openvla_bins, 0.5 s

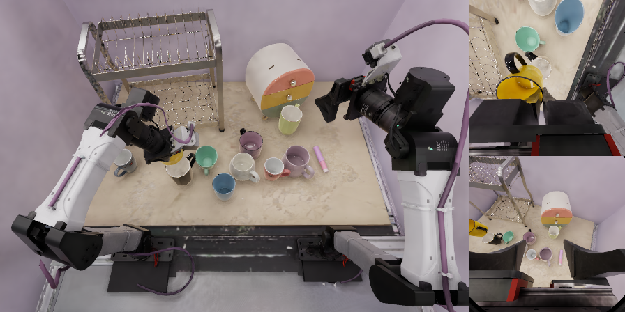R 248 -151 585, -38 -65 66, 92 -33 20, 89. L -201 4 715, 38 30 88, 15 91 -38, 5. Camera 858, 1 -49 -87

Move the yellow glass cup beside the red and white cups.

128 128 128 128 128 128 255 174 140 117 126 152 158 0
